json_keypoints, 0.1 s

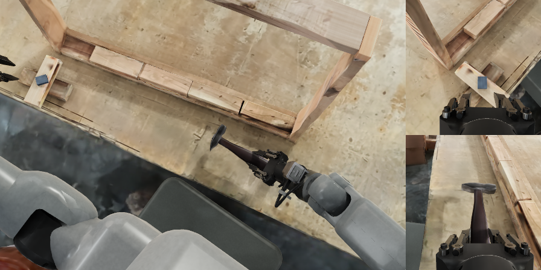R 389 23 73, 6 64 -76, 99 8 14, 35. L 200 693 147, 34 -26 -91, -59 -80 1, 44. Camera 108 -7 1310, 20 14 -97, 57 -82 0
{"right": {"points": [382.5, -54.2, 164.3, 362.1, 21.1, 69.1, 416.3, 25.2, 76.7]}, "left": {"points": [159.6, 723.3, 255.9, 181.0, 666.9, 147.4, 218.9, 718.2, 146.9]}}

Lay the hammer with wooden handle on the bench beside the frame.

{"right": {"points": [379.2, 18.7, 159.7, 370.0, 95.7, 67.5, 389.6, 98.8, 70.3]}, "left": {"points": [159.7, 723.3, 255.8, 181.0, 666.8, 147.3, 219.1, 718.4, 146.9]}}
